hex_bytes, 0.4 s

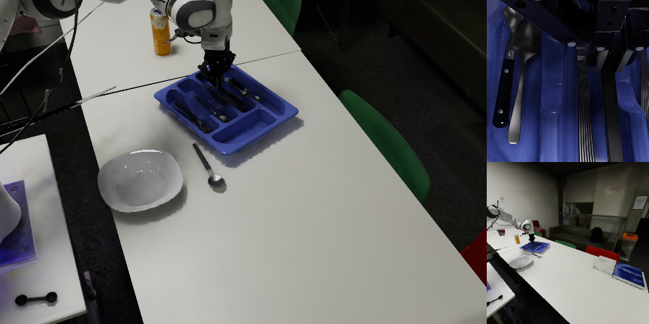R -76 1045 1337, -1 100 -2, -76 -2 -65, 11. Camera 1111, 0 72 69, 100 0 0

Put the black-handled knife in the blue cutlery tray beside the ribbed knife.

8007F68C0800800800FFE
